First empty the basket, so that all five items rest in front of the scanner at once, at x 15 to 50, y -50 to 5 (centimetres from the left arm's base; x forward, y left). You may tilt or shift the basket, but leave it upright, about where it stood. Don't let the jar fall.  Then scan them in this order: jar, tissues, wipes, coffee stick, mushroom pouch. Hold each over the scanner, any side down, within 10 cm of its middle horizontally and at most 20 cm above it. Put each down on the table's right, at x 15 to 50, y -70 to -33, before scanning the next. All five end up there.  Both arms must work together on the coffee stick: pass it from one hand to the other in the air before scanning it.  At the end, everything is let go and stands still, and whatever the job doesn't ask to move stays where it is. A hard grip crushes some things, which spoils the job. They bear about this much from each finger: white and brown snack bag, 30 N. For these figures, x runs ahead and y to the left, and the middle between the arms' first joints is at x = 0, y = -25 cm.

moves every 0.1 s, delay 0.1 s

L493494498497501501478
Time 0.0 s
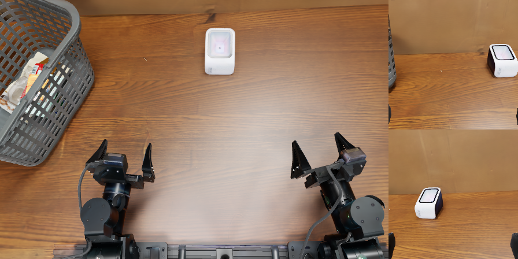C570 R559678310478503597596516522101 L452682310509509599600501491102

L487488496494502503478
L481473492492505505490
L483453490494511507500
L482445488493516509500
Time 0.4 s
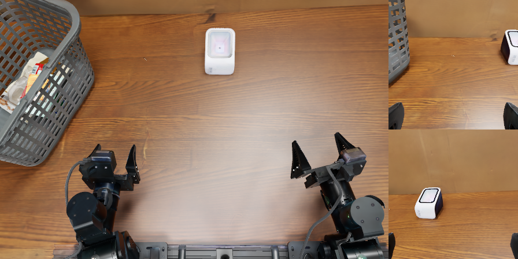C570 R559678310478503597596516522101 L443684308502523597600499498080

L483442488491521511500
L481437489492524514500
L476431491495525518500
L467432495498524523500
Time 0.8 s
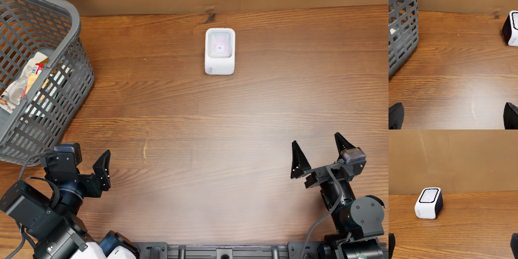C570 R559678310478503597596516522101 L433673301511548587599492492080

L459436497498523528500
L456449502499520529500
L455461504498516529500
L462472503497512525500
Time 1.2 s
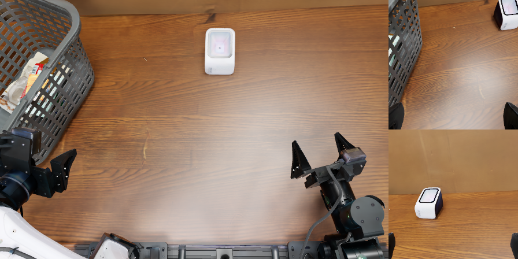C570 R559678310478503597596516522101 L420657300520559578597501474080

L461478505495509522500
L458482507493507521500
L461486508494506518500
L462492511493505517500
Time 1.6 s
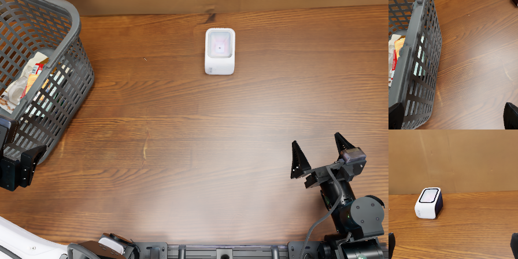C570 R559678310478503597596516522101 L407651302514568572592518465080

L462496514493505517500
L464497516493505516500
L470509517492504511500
L478516516491504506500
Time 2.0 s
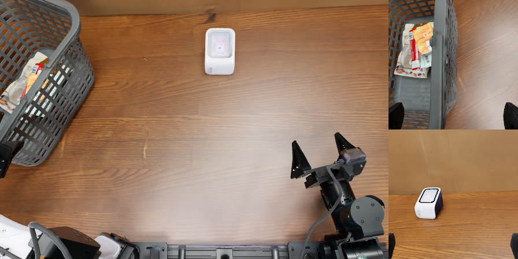C570 R559678310478503597596516522101 L395652306508575565587526459080

L484517513491503503500
L489515511493502501500
L494511509495501500500
L497509508497501499500
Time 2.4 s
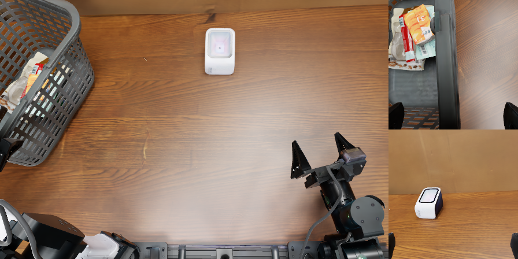C570 R559678310478503597596516522101 L391660308510582556586521454080

L498507508497501498500
L498507507498500498500
L499506507498500498500
L500505507499499498500
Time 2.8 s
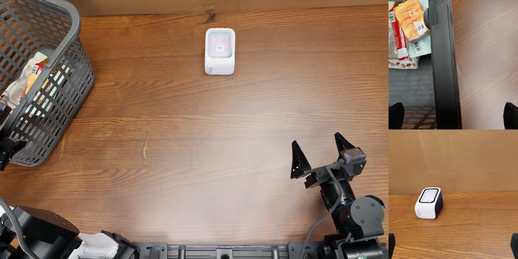C570 R559678310478503597596516522101 L391664309512585552586517452080

L500506507499499497500
L500508507498499496500
L500508506498500496500
L501505505
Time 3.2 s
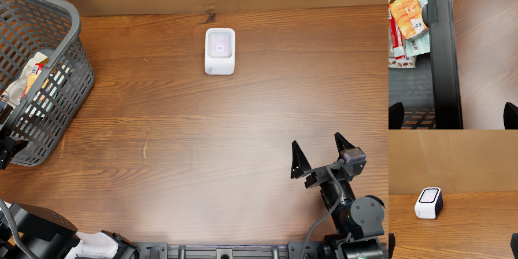C570 R559678310478503597596516522101 L391666310514586550586514452080

L501501504
L502498504
L502499504
L502498504
L501498504
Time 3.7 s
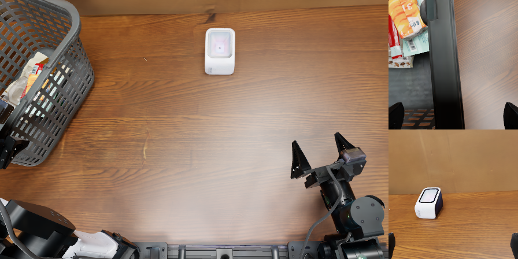C570 R559678310478503597596516522101 L391667310515586549586513451080

L500498504
L499497503
L500496502
L500496502
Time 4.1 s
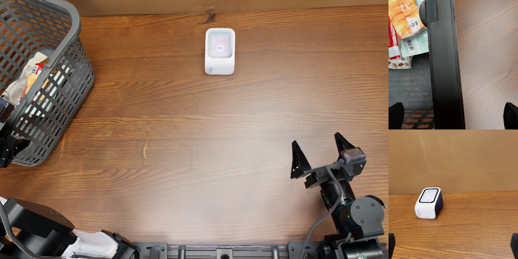C570 R559678310478503597596516522101 L391668311515586548587512451080

L500497502
L500497501
L501498501
hold
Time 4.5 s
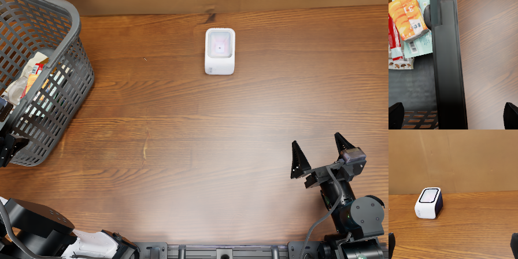C570 R559678310478503597596516522101 L391667311515586549587513452080

hold
L500500500500500500460
L500500500500500500460
L500500500500500501460
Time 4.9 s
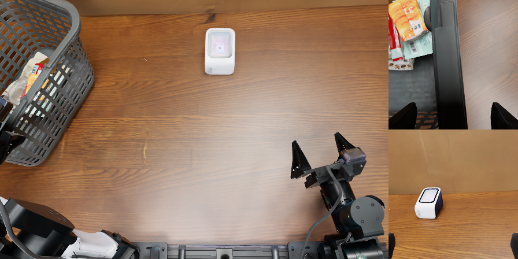C570 R559678310478503597596516522101 L391667311515586549587513452050

L500500500500500501460
L501500499500500500471
L501500499500502501476
L501500499501504502477
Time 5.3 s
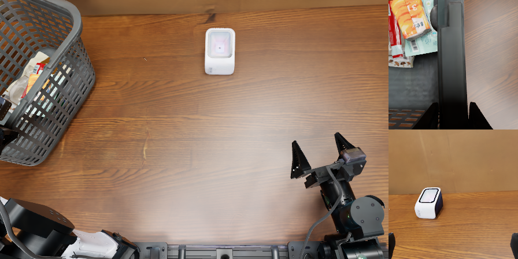C570 R559678310478503597596516522101 L390667312515586550589511455024

L501500500501504502478
L507500501501500502490
L513500503501497502490
L520501504500493501490
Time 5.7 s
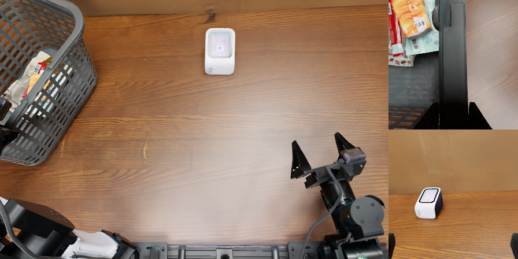C570 R559678310478503597596516522101 L391667311514586550589511455023

L524500507500490500490
L526500508500487499490
L526500508500486498490
L526500508500484498490
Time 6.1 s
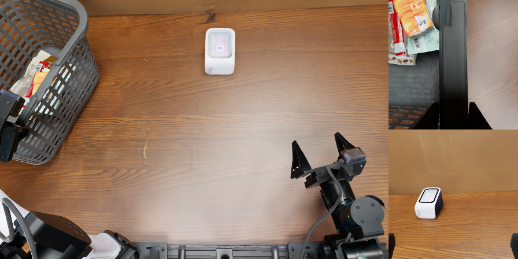C570 R559678310478503597596516522101 L397667313508586550591514462023

L524500508500484498490
L523500508500483497490
L521500508500482497490
L520501509500481497490
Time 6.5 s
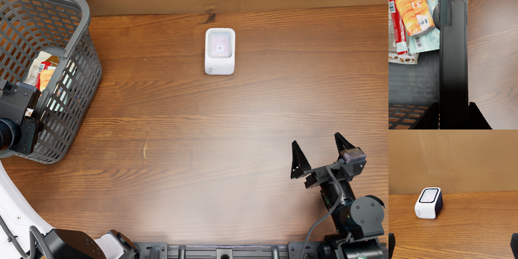C570 R559678310478503597596516522101 L405667316502586551595514472023

L519501509501480497490
L517501509501479497490
L515501509501479497490
L508501506501482497490
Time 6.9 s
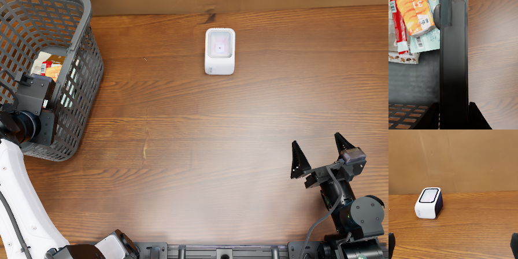C570 R559678310478503597596516522101 L412667320496586550597515482023

L505501504501482498490
L503501503501482498490
L503501503501481498490
L500501502501482498490
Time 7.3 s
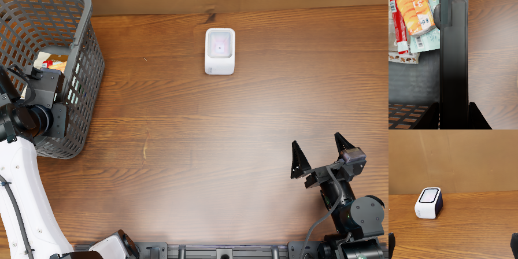C570 R559678310478503597596516522101 L417667323493586550598515488023

L499501501501482498490
L498501501501482498490
L498501502501482498490
L497501502501482498490
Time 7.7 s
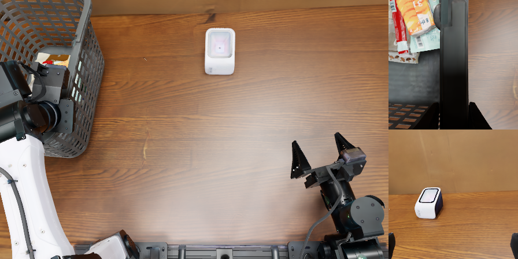C570 R559678310478503597596516522101 L419667325490586549599515493023

L495501500501483498490
L492501499501484499490
L491501498501485498490
L491501498501486498490
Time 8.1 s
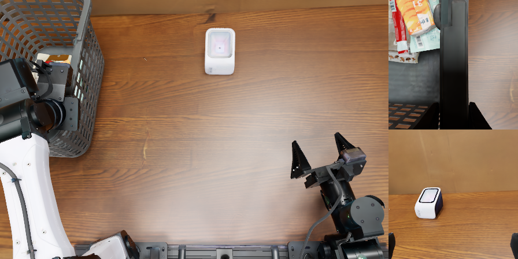C570 R559678310478503597596516522101 L421667325489587549599515496023

L491501498501486498490
L491501498501486498490
L491501498501487498490
L491501498501488498490
